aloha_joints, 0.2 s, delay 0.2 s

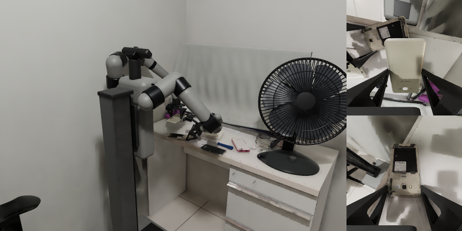R joints -21 44 -39 -101 -3 -1 -75, 382 -39 14, -29 63 -72, 91 42 0, 78. L joints -96 20 -113 -73 -9 -35 -38, 414 96 110, -2 -1 -100, -19 98 0, 77. Camera -835 -954 715, 71 61 -34, 65 -76 0
[-1.682, 0.344, -1.974, -1.274, -0.151, -0.613, -0.667, 0.86, -0.367, 0.762, -0.689, -1.763, -0.053, -0.025, -1.303, 0.86]

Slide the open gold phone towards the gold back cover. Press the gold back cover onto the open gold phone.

[-1.677, 0.313, -1.980, -1.286, -0.315, -0.697, -0.577, 0.74, -0.365, 0.759, -0.689, -1.763, -0.054, -0.027, -1.303, 1.00]
